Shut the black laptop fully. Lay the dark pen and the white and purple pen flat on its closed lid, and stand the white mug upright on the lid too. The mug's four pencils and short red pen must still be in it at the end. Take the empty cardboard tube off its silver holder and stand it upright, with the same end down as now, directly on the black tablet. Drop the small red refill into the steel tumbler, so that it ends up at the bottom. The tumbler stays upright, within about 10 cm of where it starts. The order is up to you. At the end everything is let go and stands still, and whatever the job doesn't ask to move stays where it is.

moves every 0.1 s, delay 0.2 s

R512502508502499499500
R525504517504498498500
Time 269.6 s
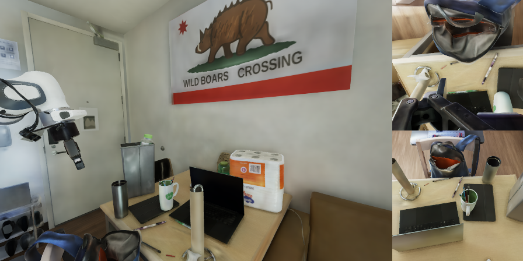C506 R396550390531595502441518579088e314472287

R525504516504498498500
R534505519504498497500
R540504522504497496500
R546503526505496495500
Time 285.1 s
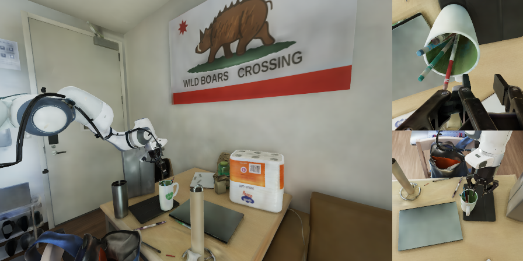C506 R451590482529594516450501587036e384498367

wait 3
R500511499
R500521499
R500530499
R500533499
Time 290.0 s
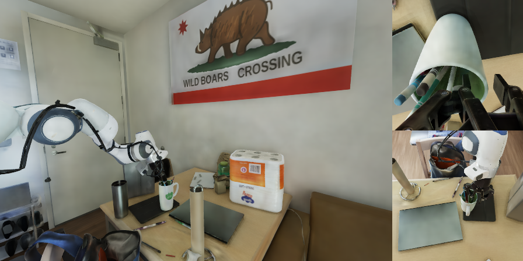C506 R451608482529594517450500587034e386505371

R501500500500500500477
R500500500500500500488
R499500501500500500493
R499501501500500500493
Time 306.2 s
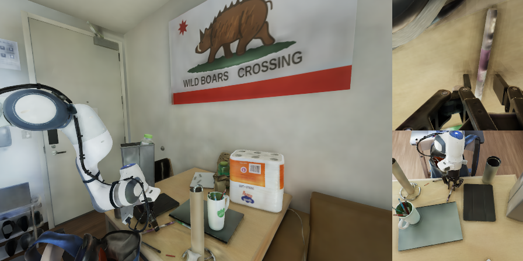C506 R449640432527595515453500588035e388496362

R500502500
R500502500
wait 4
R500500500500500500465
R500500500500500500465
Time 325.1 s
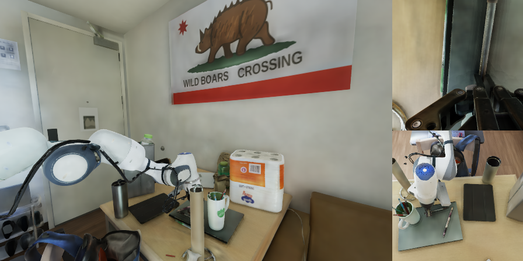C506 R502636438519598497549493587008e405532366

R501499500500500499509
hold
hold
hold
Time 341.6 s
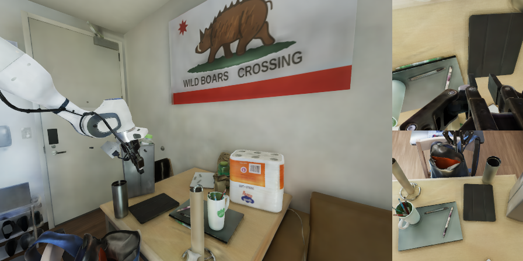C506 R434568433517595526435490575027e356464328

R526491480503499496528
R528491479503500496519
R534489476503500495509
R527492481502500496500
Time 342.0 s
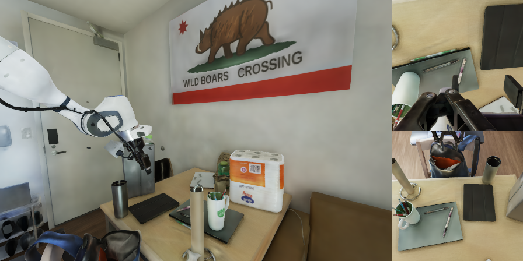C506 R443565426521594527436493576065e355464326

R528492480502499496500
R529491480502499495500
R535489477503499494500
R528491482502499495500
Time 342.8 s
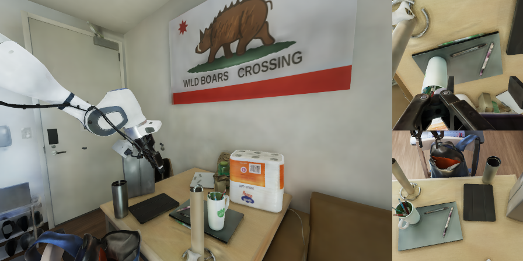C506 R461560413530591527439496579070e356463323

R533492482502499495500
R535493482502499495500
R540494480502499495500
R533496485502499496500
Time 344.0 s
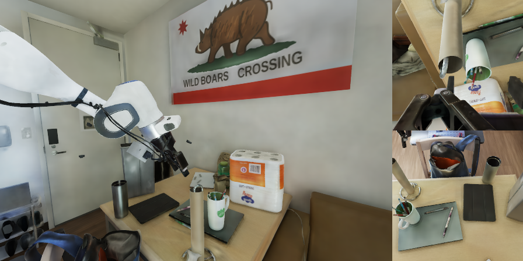C506 R487555392539588527442501581070e362464322

R523506497
R520506498
R517506499
R516506499
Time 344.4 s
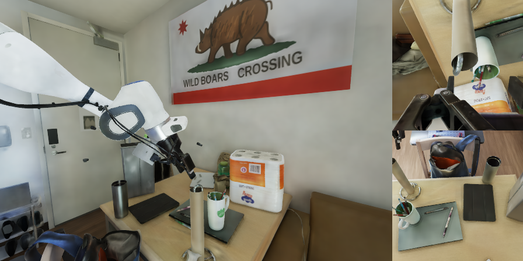C506 R492556389539588528441501581070e366465322

R516505499
R516505499
R513505500
R511505501
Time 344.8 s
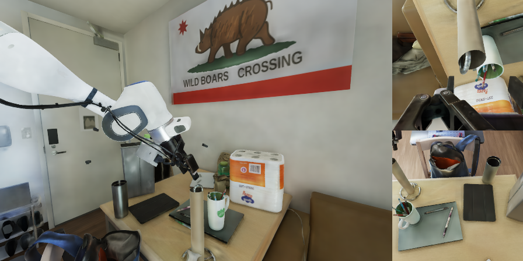C506 R495556387540588528441501581070e367466323

R508505503
R507505503
R506505503
R506505503
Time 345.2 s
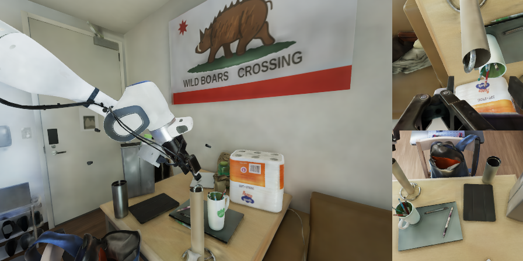C506 R496556386540587528441501581070e368466323

R506504503
R504503502
R502502502
hold
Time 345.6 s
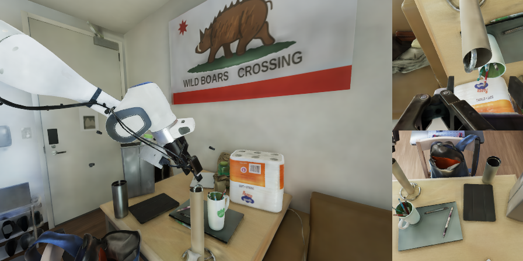C506 R497557387539587529440500580070e370467323

hold
R498499500
R498499500
R498499500
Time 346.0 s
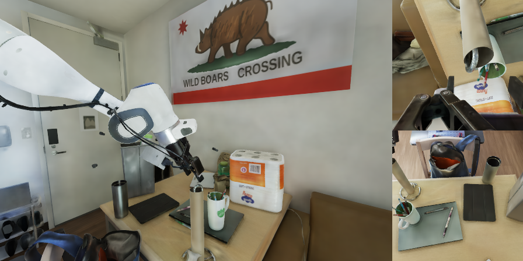C506 R498558387538588529439500579070e371467323

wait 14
R504511504
R510520509
R511531509
R512537508
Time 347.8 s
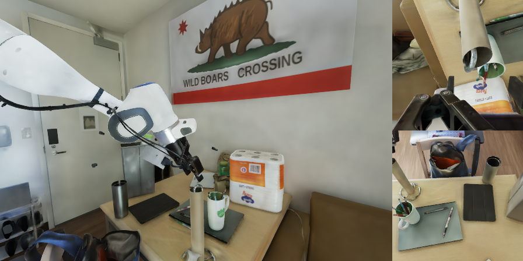C506 R498558388538588529439500579070e371467323

R513537507
R512527506501501497500
R510522506501501497500
R509518505501500497500
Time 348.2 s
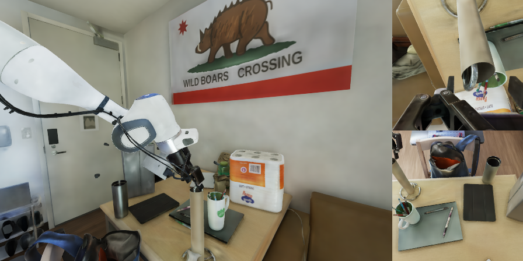C506 R498567388536589529439499579070e375469325

R508516505501500497500
R508515505501500497500
R508515504501500497500
R508515504501500497500
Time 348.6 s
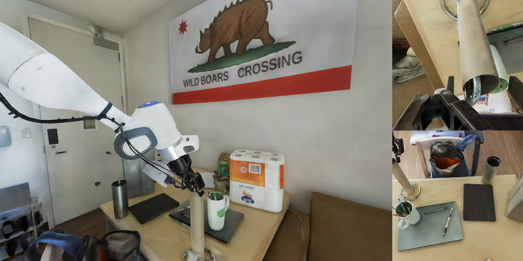C506 R499571389536589529440499580070e378470326

R508514504501500497500
R508514504501500497500
R508511505501500497500
R508508505501500497500
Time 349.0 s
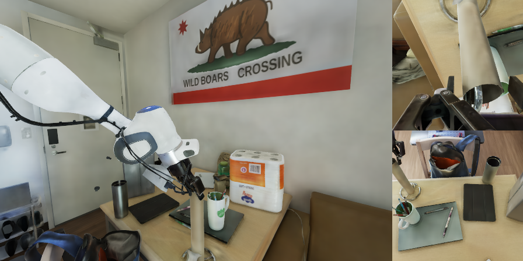C506 R499575388536589528440499580070e379471326

R508506505501499497500
R507505505501499497500
R507504504501499497500
R508504504501500497500
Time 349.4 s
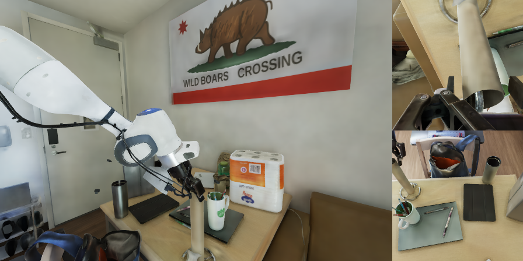C506 R499576389536589528440499580070e380471326

R507504503
R505504502
R503502502
R502499502
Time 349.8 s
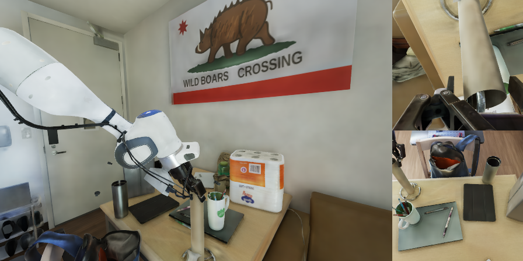C506 R500577389538588529440500580070e381472327

R501498502
R501497502
R500498502
R500498501
hold
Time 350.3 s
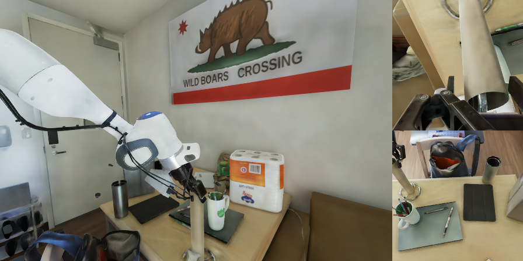C506 R500577389539587529440500580070e381472327

hold
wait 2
R500500499500500500460
R500500499500500500460
R500500499500500500460
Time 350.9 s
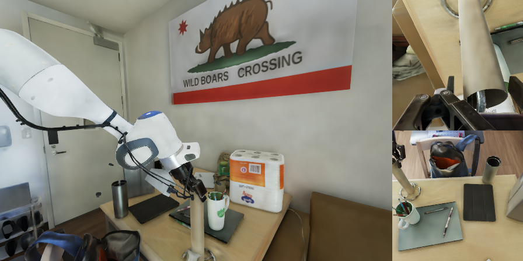C506 R501577390539587530440500580068e381472327

R500500499500500500460
R500500499499500500460
R499501499499499500460
R499501499499499500460
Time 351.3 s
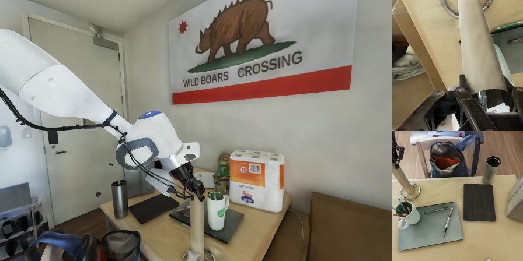C506 R501577390539587530440500580044e381472327

R499501500500499500460
hold
hold
hold
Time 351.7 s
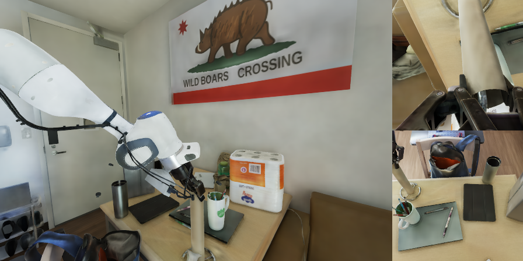C506 R501577390539587530439500580044e381472327

hold
R499488498
R498475497
R498460496
R497448494
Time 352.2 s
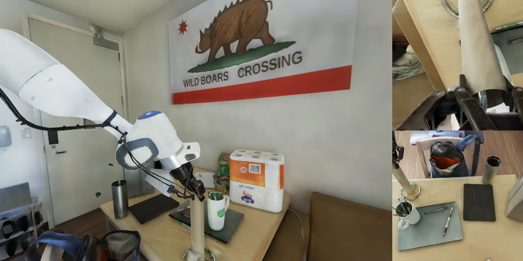C506 R501576390539587530439500579044e381472327

R496435494
R496428494
R496423494
R497422494
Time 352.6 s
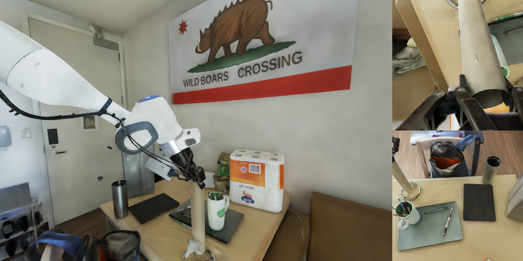C506 R501563390539587531438500579044e376469325

R498423493499503501490
R499425493498503501490
R500426493498503501490
R501426493498503501490
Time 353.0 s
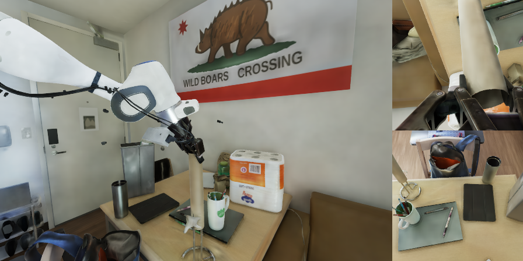C506 R500539390539586532437499578044e368466322

R502426493497503501490
R503426492497503501490
R504429493497504501490
R505433493498504501490
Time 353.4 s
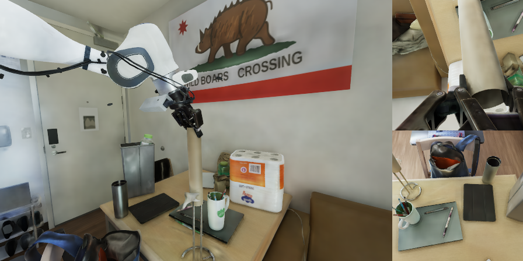C506 R499517390538587533437499578044e365465321

R506440493498504501490
R508446494498504501490
R507451498497504500490
R506454503497504500490
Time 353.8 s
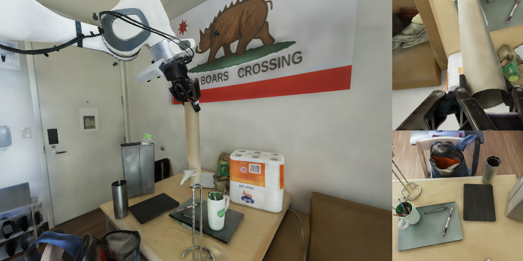C506 R497496390538587533437498577044e365465321

R498469516497504500490
R490482527498505501490
R485493533498505501490
R482503535498505501490
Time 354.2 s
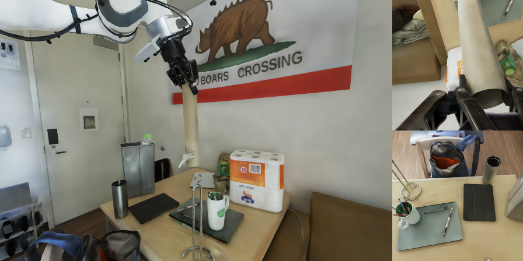C506 R496483391538587532436499577044e367466322

R480509533498504500490
R480513532498504500490
R486512521498505499490
R487516520498505498490
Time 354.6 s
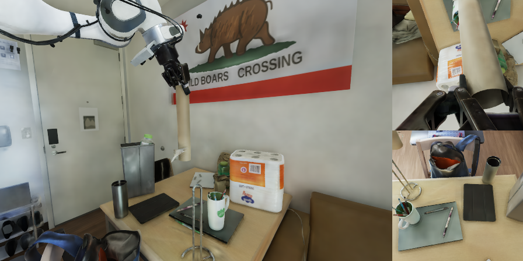C506 R488483405536587533436498577044e367466325

R486519520498505497490
R482523523499505497490
R485519517499505497490
R484521516499505497490
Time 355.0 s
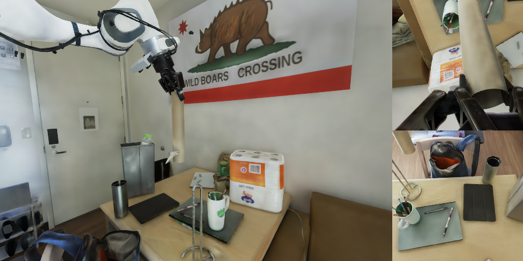C506 R483488414535588532436498577044e366466326

R484524516499505497490
R482528518499505497490
R486523514499504497490
R485524514499504497490
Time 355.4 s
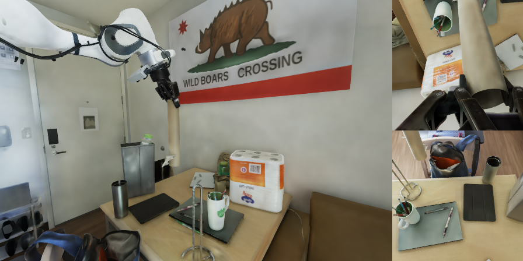C506 R477494422535588532437497577044e364466327

R485525515499504496490
R483529518499505496490
R486523514499504496490
R485524515500504496490
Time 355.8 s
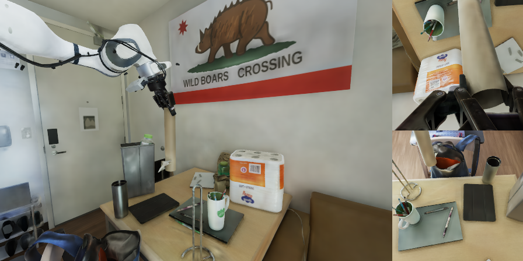C506 R472502429535589531437498577044e362465328

R485524517500504496490
R483528520500504496490
R487523516500504497490
R487524518500504497490
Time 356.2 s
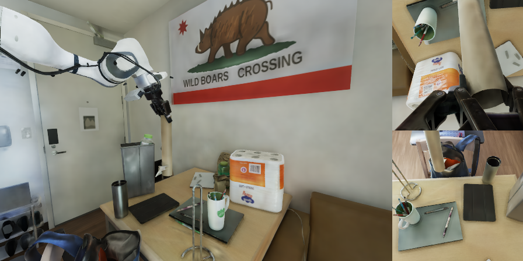C506 R466510436535588531437498578044e361465329

R488525520500504497490
R487529524500503497490
R490525521501503497490
R490526523501503497490
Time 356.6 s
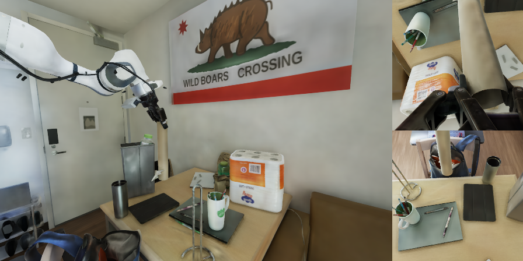C506 R460518442535589530438499578044e361466330

R489527524501503497490
R486529527501503497490
R489524522501503497490
R489525524501502497490
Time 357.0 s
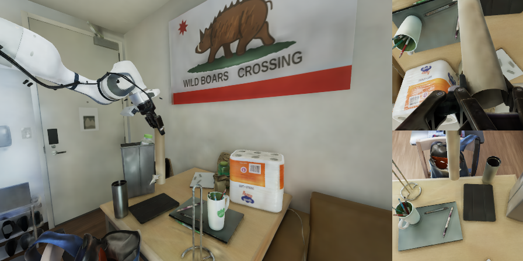C506 R455526449536589529438499578044e362466332

R489526525501502497490
R487529528501502497490
R489524524502502497490
R489525525502502497490
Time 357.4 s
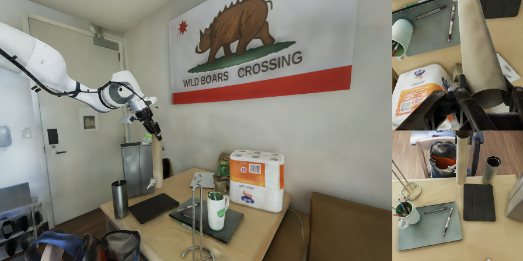C506 R450533455536589529438500578044e364468335

R488526526502503497490
R485529529502503497490
R488523525502502498490
R489526525502502498490
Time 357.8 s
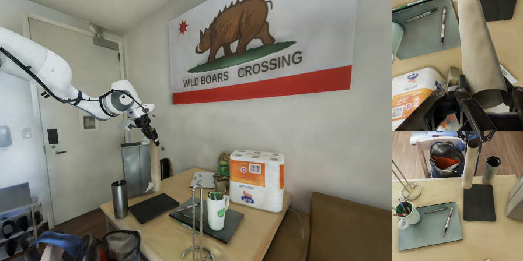C506 R445542463536589528438500579044e366470340

R491528525502502498490
R490532528502502497490
R493526525502502498490
R495529524502502498490
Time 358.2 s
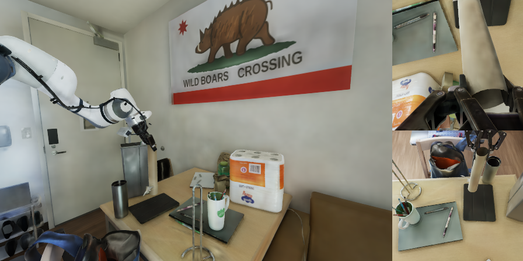C506 R439551469536589528438500579044e368472344

R498530522503502498490
R499532521503502497490
R500528518503502497490
R501525516502502497490
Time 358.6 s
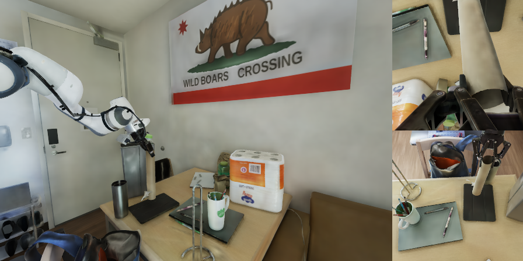C506 R435561474536589528438500579044e370475348

R503521513502502497490
R504517511503501497490
R505514510503501498490
R505509509503501498490
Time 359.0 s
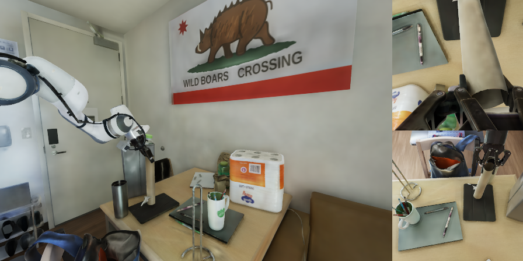C506 R433570477537589527439501579044e372478352

R505507507503502498490
R505506507503502497490
R505507507502501497490
R504509506502501497490
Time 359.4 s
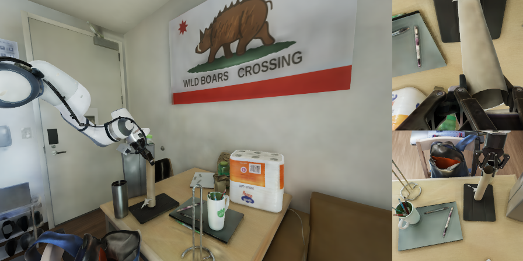C506 R434573477536589528439500579044e373479354

R504509506502501498490
R505507506503501498490
R505504506503501498490
R505501505503501497490
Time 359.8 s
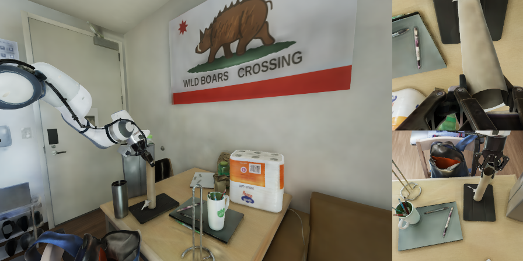C506 R434576478537589527439501579044e374480354

R504501505502502498490
R503501505502502498490
R503501505502501498490
R503501505502501498490
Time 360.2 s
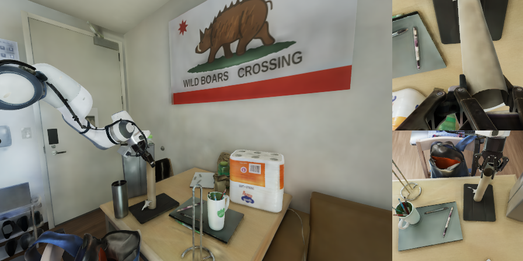C506 R434576478537589528439500579044e374480355

R503501504
R502501503
R501501502
R500501502
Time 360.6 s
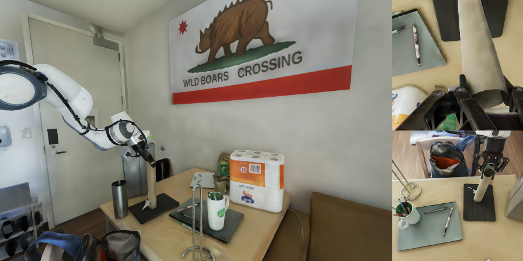C506 R435576479539588529440501580044e374481355

hold
hold
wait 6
R499501500500500500531
R499501500500500500531
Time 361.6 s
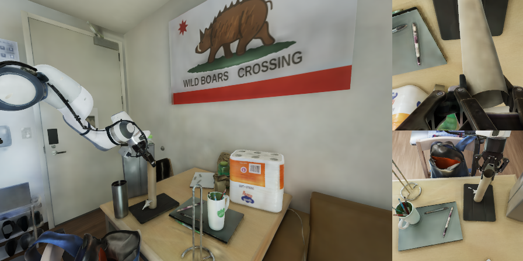C506 R435576479539587529440500580044e374481356

R499501500500500500531
R500500498500500500524
R503496497500500499515
R504493496500500499505
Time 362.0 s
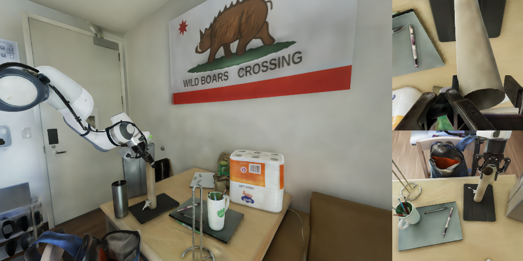C506 R434578480538588530440499580065e374482356

R504493496
R502494496
R501495496
R500497496
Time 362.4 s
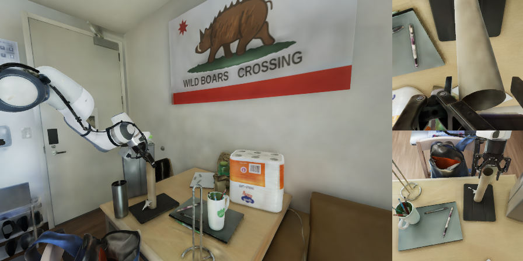C506 R435578480538587530440499580075e374482356

R500499496
R500500496
R499501496
R493487492
